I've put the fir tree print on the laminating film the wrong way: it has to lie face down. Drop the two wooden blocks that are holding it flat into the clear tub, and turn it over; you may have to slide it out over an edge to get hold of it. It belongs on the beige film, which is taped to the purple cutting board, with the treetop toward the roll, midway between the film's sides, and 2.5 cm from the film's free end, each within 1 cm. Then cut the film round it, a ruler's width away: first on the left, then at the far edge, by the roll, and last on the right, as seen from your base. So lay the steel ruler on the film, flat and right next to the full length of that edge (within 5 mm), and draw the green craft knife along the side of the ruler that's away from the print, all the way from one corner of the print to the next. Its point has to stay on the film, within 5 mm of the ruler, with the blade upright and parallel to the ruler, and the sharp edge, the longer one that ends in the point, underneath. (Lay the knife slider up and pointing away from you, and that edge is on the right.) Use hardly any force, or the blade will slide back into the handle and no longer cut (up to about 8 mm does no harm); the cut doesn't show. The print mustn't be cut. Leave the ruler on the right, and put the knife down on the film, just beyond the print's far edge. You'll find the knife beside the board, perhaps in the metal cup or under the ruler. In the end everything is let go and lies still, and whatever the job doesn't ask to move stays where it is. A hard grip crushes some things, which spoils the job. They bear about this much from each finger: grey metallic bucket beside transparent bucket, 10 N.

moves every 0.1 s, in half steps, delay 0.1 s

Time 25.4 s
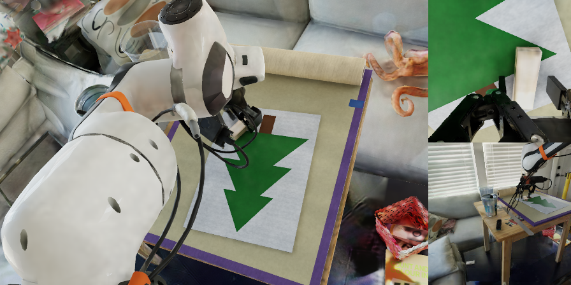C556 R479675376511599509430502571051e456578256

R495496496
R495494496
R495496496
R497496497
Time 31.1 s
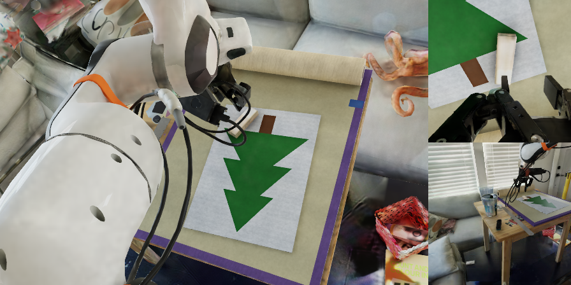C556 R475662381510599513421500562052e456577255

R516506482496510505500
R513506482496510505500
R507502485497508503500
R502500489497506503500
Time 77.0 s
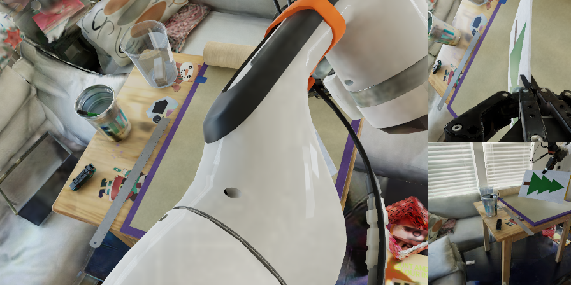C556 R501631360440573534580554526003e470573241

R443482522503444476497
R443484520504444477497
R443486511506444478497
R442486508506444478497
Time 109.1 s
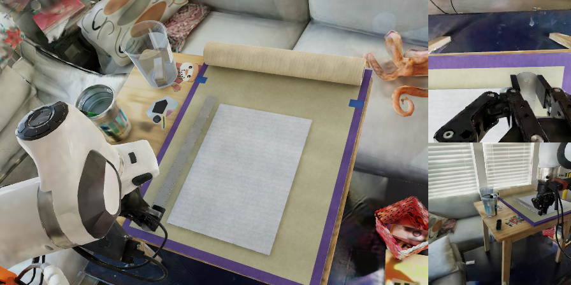C556 R432670320502600498407502538025e453570208

R508518509506496502490
R504520511506496502490
R502524513506496502490
R501526514506496502490
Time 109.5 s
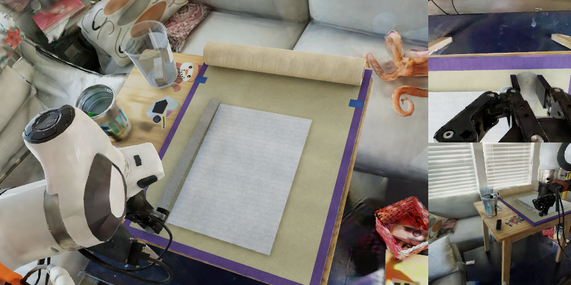C556 R433672319502600498407503537025e453570208

R501524514506496502490
R499518513506496502490
R499512513506496502490
R499508513506496502490
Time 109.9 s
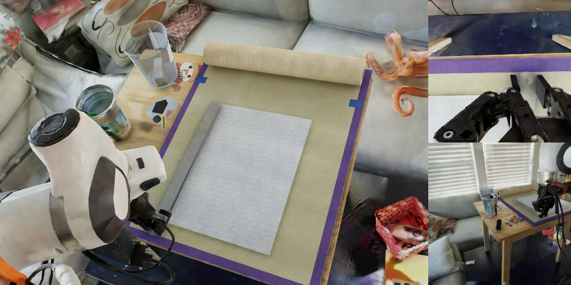C556 R433674319502600497407503537025e453570209

R501506514506496502490
R501506511506498502490
R500504506
hold
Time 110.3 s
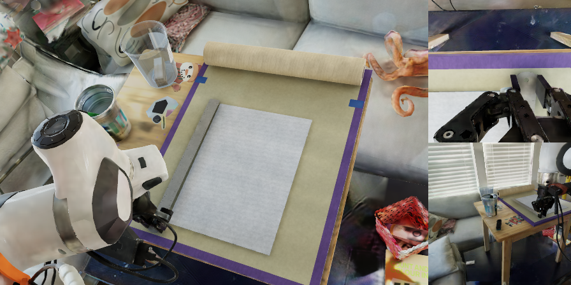C556 R434675321501600500407501536025e453570209

hold
R496498499
R496498499
R497498497
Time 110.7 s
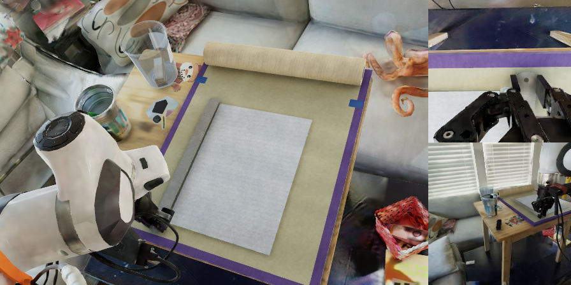C556 R433675321501600501407501536025e453570209

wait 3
R498500499
R498502499
R498504499497500500490
R498506499
R498506499
R497508500
R499508502
R499510502
R499508502
R497508503
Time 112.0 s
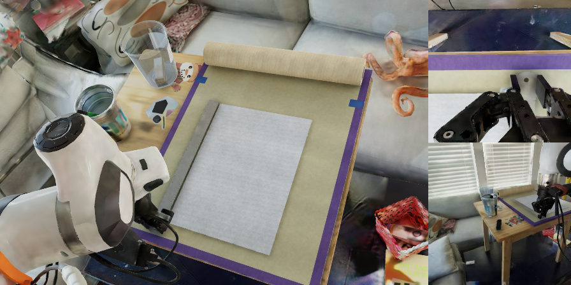C556 R433676320501600500407501536025e453570209

R497506503
R499506504
R499506504
R499504504
R499500504
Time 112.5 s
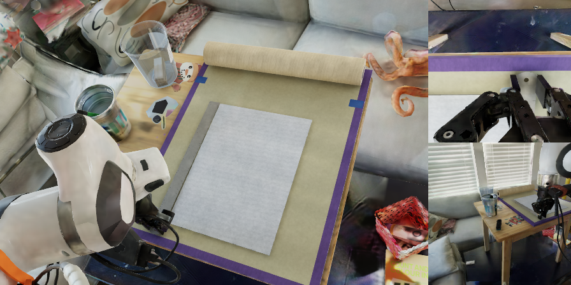C556 R433677320501600500407501536025e453570210

R499500504
R499500504
R497500503
hold
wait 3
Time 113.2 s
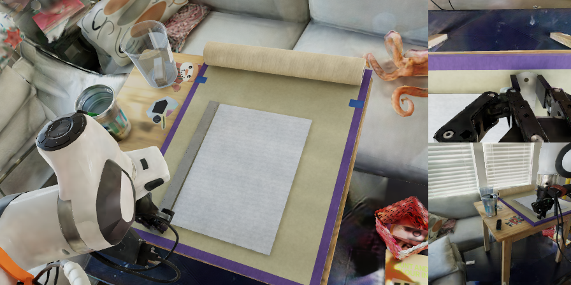C556 R433677321501600500407501536025e453569211

hold
hold
R498500499499500502514
R498500499499500502509
R498500499499500502509
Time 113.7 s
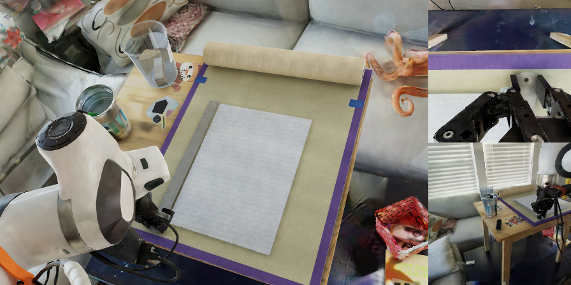C556 R433677321501600500407501536032e453569211

R500500497
hold
hold
hold
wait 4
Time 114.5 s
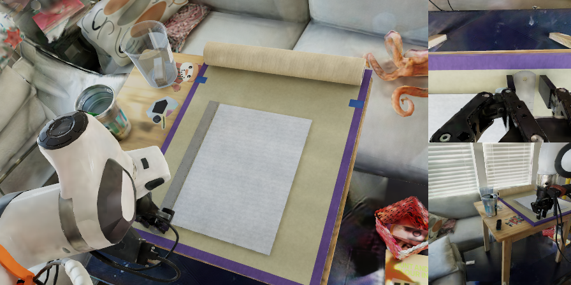C556 R433677321500600499407500536034e453569211

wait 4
R501482498
R501462498
R493436508498502499500
R486416519500504500500
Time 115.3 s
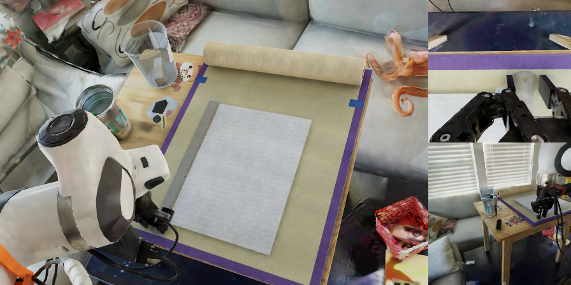C556 R433674321500600498407501536034e453569211

R466408542499510502500
R449410562496516502500
R438422571493520502500
R433438580492520501500
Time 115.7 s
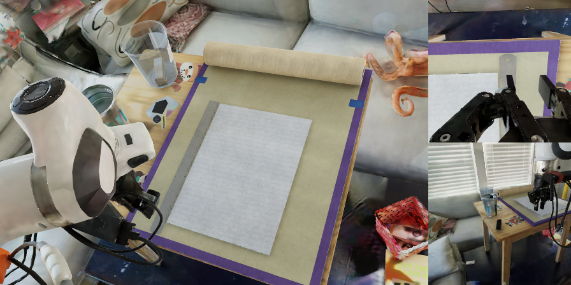C556 R429662326498600498408499538034e453569212

R436452580490520502500
R438458581490520502500
R438456581490520502500
R440456578492518501500
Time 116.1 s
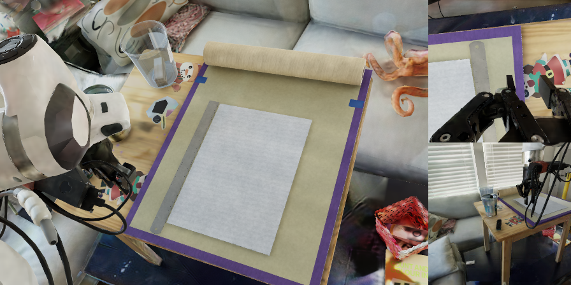C556 R419653336496600495411499546034e452569225

R437452578492520501500
R437452578492520501500
R439452579492520501500
R441454584492518501500
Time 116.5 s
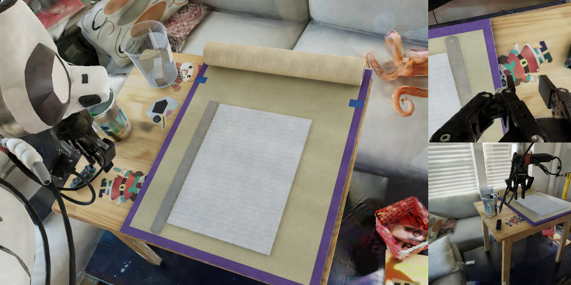C556 R412647344494599492414499552034e451571235

R441458586492518501500
R449466580494516500500
R454476590496514499500
R460484592497512497500
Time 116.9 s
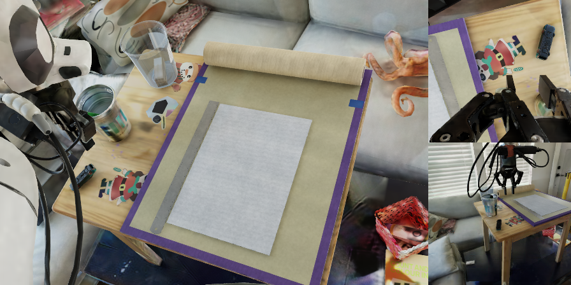C556 R404641354491599489418499556034e449574248

R471490579497510495500
R477496575498508493500
R482498569501508493500
R485498566501506493500
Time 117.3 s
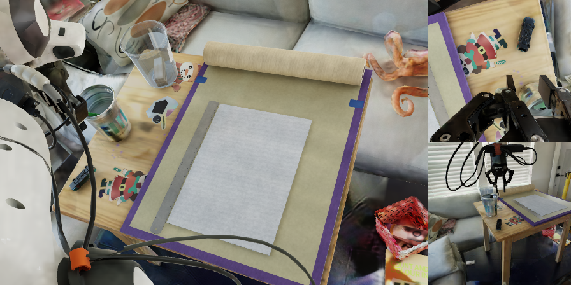C556 R399640364489599487419498558034e447580260

R489498559501506493500
R492498546501506493500
R493500542502506491500
R495500536502506491500
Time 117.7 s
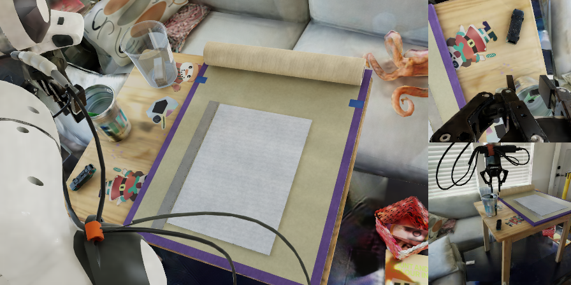C556 R398640369489599487419499558034e445585267

R494498534502506491500
R495500533504508493500
R497500534504508493500
R497500534504508493500
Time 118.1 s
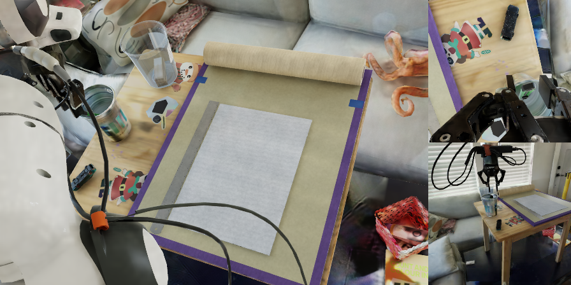C556 R396640373489599487419499558034e444588271

R499500528502506491500
R502500523501506493500
R503502518501506493500
R502502515504508493500
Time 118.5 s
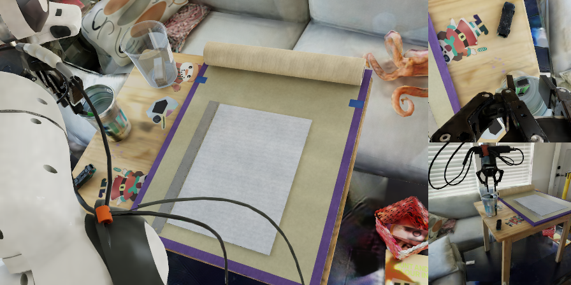C556 R396640375489599487418499558034e443590273

R504500514504508493500
R504500511504508493500
R502500510502506494500
R502502507
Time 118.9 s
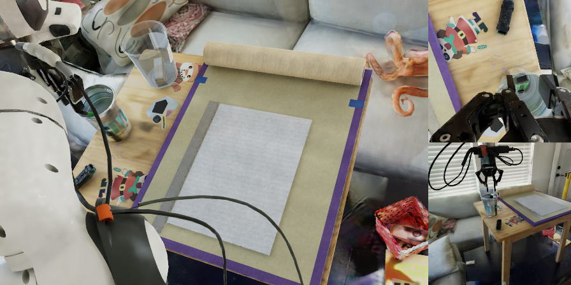C556 R396640376491599488420500560034e443591274

R502502504
hold
hold
hold
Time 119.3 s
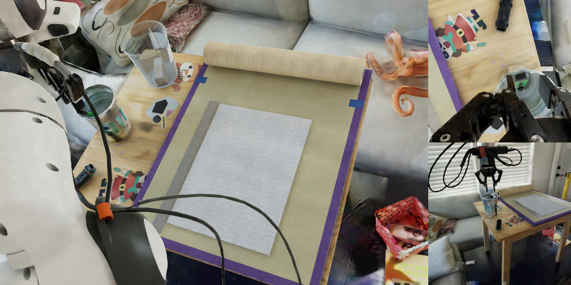C556 R396640377492599488421501561034e442592275

hold
hold
R500504500500488500500
R500510500500478500500
R502516501500468500500
